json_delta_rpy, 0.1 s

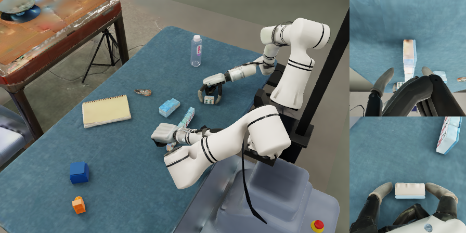R 335 -232 12, -18 61 -77, 92 38 8, 58, tips 19 91 128, 12 141 139, -7 84 84, -21 82 75, -38 86 70. L 358 91 61, 4 -61 -79, 100 6 0, 49, tips 23 87 128, 39 131 142, 37 80 84, 47 79 68, 61 80 57. Camera -64 765 1093, 34 -57 -75, -86 -50 -1

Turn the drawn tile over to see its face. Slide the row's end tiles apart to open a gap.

{"right": {"position": {"x": 0.0, "y": 0.2, "z": 1.0}, "grip": 0.62}, "left": {"grip": 0.45}}
